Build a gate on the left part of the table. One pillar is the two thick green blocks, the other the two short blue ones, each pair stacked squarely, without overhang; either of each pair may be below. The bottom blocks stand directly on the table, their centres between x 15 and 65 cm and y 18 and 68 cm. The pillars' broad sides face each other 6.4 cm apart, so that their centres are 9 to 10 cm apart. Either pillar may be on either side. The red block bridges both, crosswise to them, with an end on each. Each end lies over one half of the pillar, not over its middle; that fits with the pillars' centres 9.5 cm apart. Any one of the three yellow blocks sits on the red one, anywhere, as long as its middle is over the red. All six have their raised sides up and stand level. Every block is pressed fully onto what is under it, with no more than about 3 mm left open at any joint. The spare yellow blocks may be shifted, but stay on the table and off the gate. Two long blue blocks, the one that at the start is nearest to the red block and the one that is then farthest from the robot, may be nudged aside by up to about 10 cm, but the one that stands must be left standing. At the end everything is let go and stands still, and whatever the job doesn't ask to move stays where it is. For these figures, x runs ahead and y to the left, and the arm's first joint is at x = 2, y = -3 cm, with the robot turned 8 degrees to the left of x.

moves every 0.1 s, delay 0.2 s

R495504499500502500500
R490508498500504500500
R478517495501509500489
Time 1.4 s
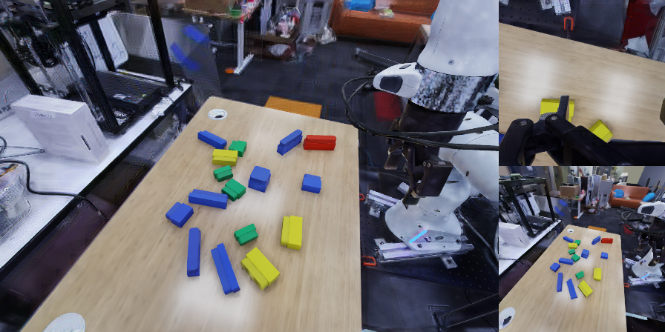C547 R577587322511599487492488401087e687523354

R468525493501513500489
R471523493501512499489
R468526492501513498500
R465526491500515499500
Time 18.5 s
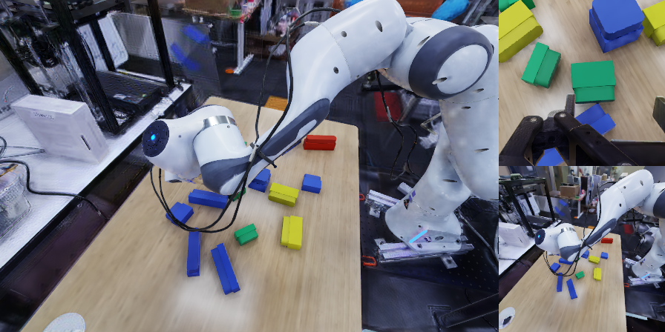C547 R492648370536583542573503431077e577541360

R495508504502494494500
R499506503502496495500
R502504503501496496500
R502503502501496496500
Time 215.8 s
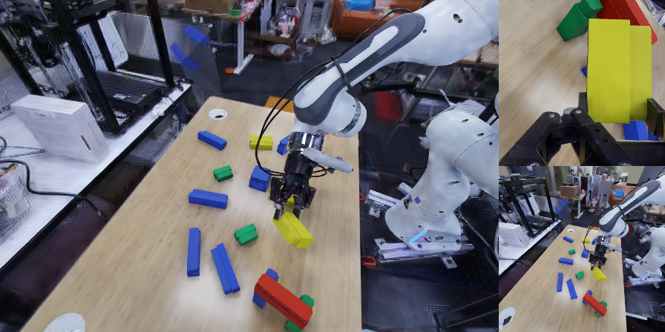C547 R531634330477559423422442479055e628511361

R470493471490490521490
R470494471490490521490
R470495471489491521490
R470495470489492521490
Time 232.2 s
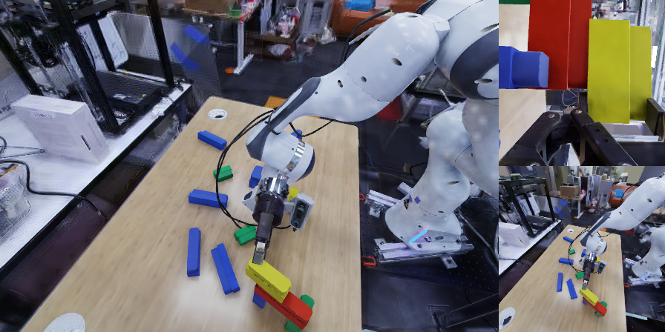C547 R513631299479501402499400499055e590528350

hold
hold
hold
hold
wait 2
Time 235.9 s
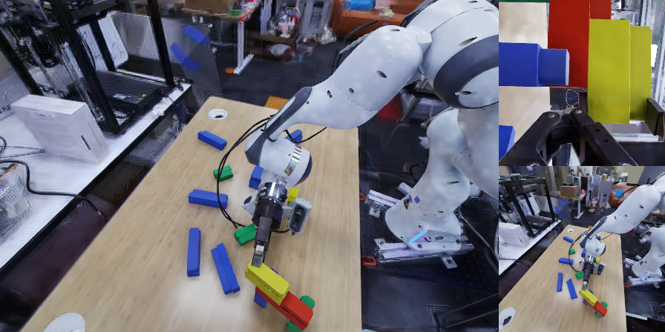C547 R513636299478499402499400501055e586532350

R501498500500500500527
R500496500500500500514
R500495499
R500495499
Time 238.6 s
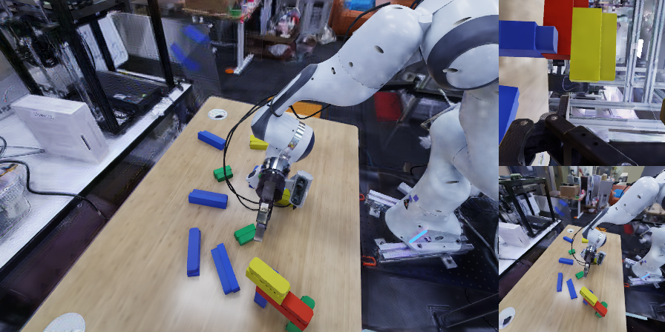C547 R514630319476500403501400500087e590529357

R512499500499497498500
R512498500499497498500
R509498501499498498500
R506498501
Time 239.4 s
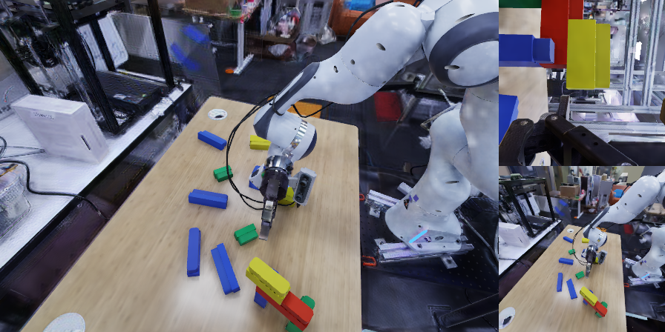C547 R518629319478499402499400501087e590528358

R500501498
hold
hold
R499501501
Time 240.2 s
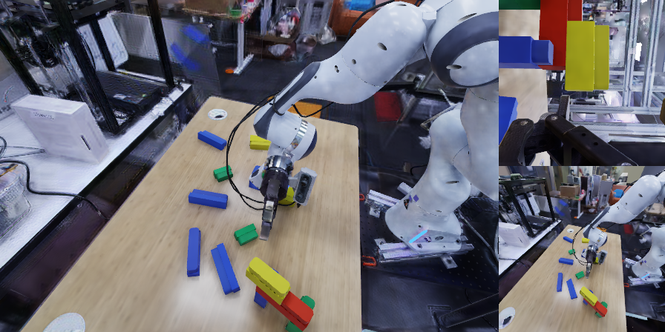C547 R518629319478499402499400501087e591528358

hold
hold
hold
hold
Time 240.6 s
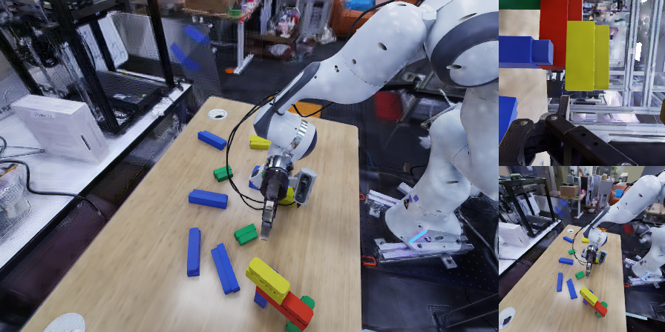C547 R518629319478499402499400501087e591528358

hold
hold
hold
hold
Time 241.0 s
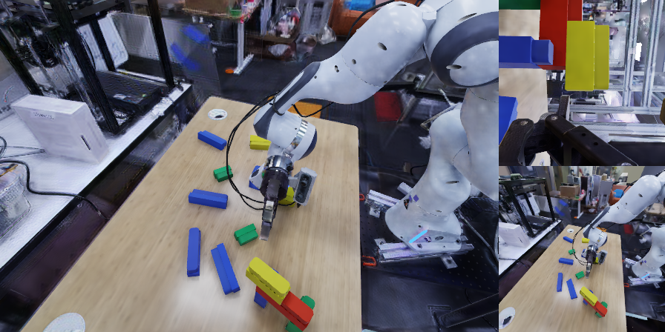C547 R518629319478499402499400501087e591528358

done
